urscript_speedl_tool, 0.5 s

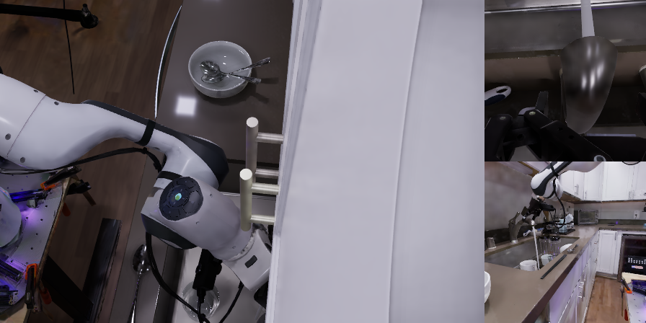R 102 969 283, 56 82 -11, 21 -1 98, 88. Camera 1135, 0 87 48, 100 0 0

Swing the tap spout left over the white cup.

speedl(in_tool([-0.017, 0.111, 0.012, 0.28, 0.00, 0.40]), a=5)
rq_move(0)
